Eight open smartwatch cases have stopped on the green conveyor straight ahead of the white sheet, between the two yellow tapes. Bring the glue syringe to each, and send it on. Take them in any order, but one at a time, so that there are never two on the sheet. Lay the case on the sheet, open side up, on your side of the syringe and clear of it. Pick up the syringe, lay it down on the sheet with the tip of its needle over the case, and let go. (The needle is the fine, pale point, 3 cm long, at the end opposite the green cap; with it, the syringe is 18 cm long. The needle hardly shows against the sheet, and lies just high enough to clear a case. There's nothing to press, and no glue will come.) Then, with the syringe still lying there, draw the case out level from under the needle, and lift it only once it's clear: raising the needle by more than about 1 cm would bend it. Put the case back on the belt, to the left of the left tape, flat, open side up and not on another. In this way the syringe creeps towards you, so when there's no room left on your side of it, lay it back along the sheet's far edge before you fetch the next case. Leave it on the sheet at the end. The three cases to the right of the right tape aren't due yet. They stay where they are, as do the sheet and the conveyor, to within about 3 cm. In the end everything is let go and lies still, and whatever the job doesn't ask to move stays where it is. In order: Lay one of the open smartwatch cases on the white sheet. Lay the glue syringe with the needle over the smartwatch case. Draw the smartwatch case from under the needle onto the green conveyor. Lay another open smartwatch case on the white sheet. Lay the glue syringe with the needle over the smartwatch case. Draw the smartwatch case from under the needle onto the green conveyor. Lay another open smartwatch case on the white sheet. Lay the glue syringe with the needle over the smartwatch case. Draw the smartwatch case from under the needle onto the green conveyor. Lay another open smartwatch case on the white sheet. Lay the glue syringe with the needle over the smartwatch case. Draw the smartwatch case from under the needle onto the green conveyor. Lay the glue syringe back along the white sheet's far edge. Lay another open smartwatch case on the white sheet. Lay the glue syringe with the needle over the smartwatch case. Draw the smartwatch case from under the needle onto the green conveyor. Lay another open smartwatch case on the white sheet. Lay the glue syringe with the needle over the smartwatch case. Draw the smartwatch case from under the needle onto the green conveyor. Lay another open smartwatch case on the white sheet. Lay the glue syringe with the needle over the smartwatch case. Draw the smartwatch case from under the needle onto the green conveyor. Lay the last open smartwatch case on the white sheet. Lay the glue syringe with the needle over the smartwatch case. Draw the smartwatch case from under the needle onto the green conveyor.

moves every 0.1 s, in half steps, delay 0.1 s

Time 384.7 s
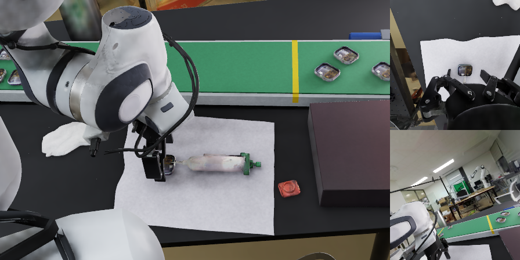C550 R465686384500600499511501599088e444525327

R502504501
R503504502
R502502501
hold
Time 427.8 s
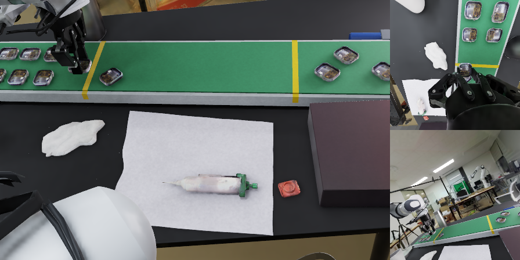C550 R420663437500600499509501600039e426536335

R452526608500506500490
R459526583500506500490
R462534575500506500490
R463540566500506500490
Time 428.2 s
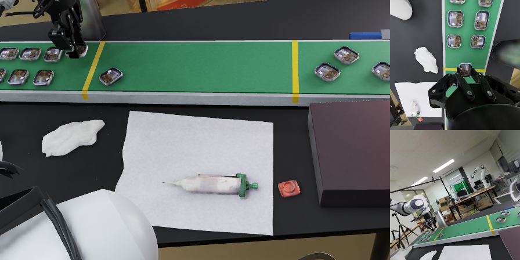C550 R417663449500600499509501600039e424544342

R462542561500506500490
R467540550
R470544538
R472546527
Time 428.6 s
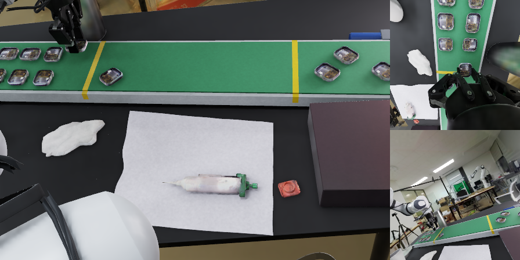C550 R415666456500600499510501600039e423550347

R472546520
R473544518
R473542515
R474540514
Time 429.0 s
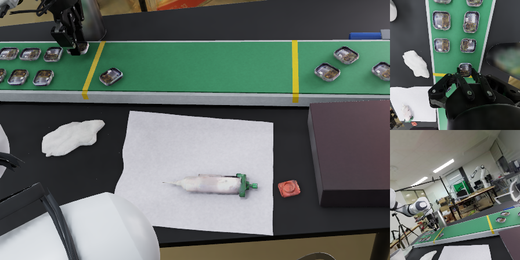C550 R414669457500600499510501600039e423554349

R476540510
R476536510
R476532510
R476526510
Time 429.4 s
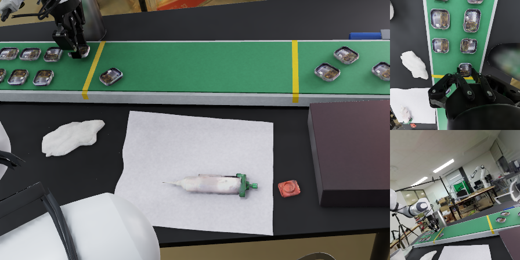C550 R414672458500600498510502600039e422556350

R476524510503506499490
R476522510503506499490
R477522509
R480520508
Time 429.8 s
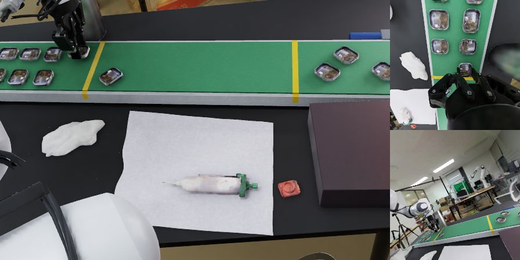C550 R413672458500600498511502599039e422557350

R486516507
R493508507
R498502506
R501500506
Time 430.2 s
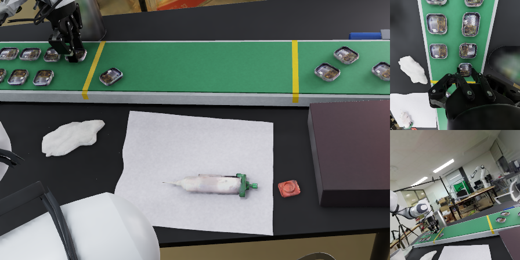C550 R411675459500600498512502599039e421559351

hold
hold
hold
hold
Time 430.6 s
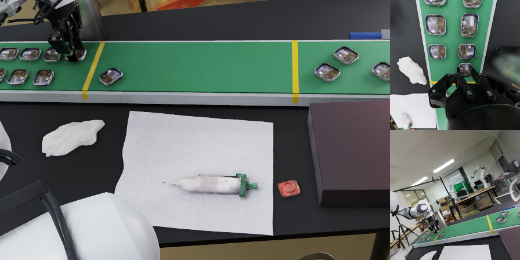C550 R411675459500600499512501599039e421559351

hold
R502500497500498500515
R502500497500498500515
R502500497500498500515
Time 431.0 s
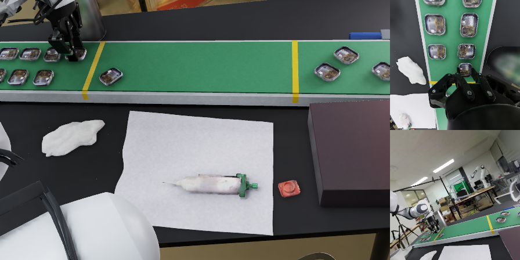C550 R411675459500600499512501599042e421559351

R502500497500500500510
R502498497
R501498496
R501498496
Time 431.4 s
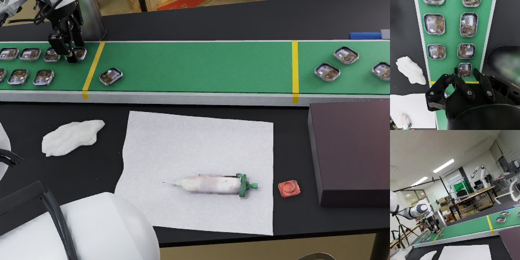C550 R411675459501600499513501599054e421559351

R501498496
R501498496
R499498497
R499496497
R499496497
R499480497
R499464497
R508448488
R517436478
R525448466497514501506
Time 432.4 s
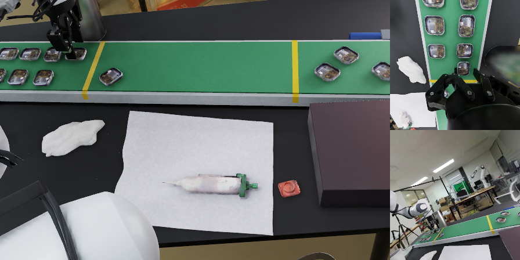C550 R412670460500600501513499599054e421556350

R531462458494530501506
R541480446494544501512
R547490437494552501507
R552496434497554501511
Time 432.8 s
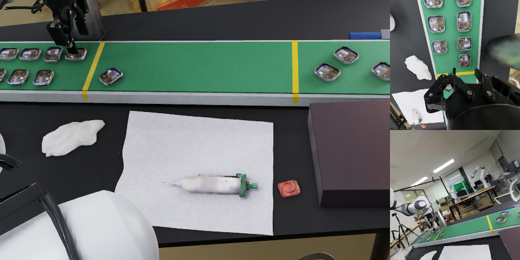C550 R417666456500600500525500597064e422551347

R552496434498556499506
R551494435500556500511
R549492434500558500507
R541494443502558501511
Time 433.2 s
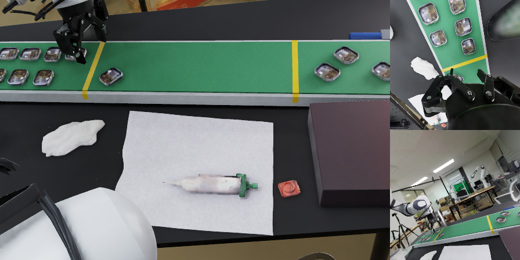C550 R426667448501600499550500587077e422545343

R533496450501558503506
R525506459501546503507
R521514466502532501500
R517516475500522500500
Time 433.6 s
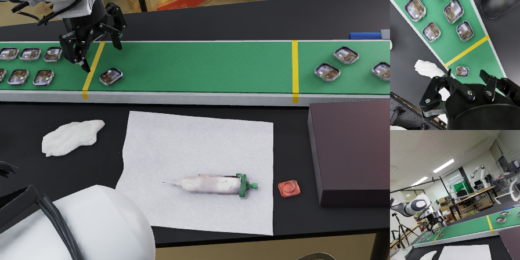C550 R432668441500600499569501572087e423541339

R508518484500514500500
R502516494500508500500
R497516501503506499500
R494516506
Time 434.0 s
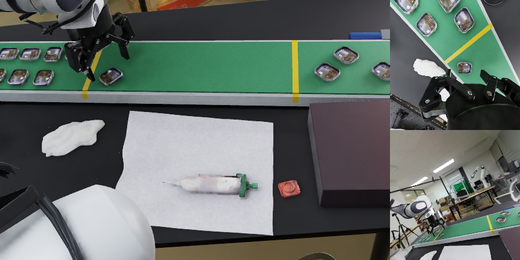C550 R435671437500600499573501568088e423541339

R493520507
R493522507
R493522510
R492518512
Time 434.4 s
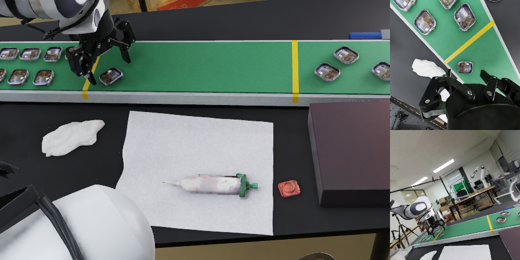C550 R435673436500600499574500567088e423541339

R492514512
R493510514
R493506514
R493506514
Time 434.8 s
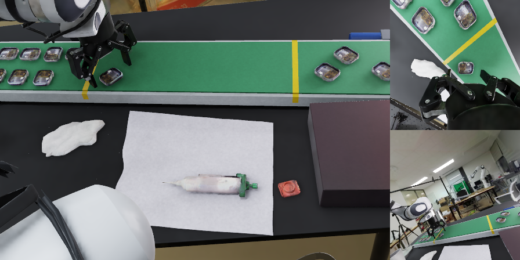C550 R435674436500600499574500567088e422542339

R493506514
R494506513
R497504512
R499502512
R501500510
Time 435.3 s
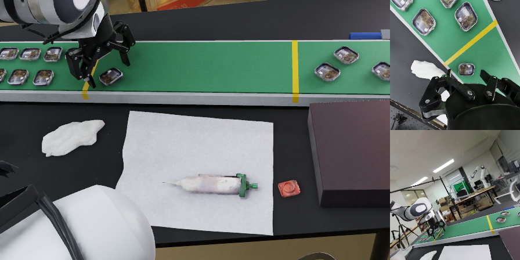C550 R434675437500600500574500567088e422542340

R500500507
hold
hold
R498500496
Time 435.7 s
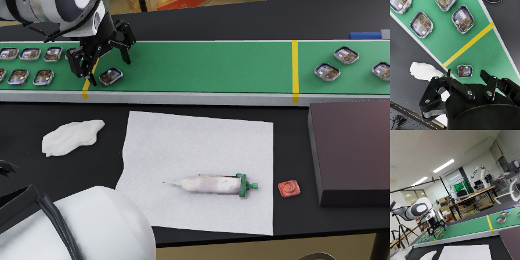C550 R434675438500600501575500566088e423543341

R499498494
R501498496
R501498496
R501498496
R501498496
R501498496
R501498496
R501498496
R501498496
R501498496
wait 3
R501498498500500500460
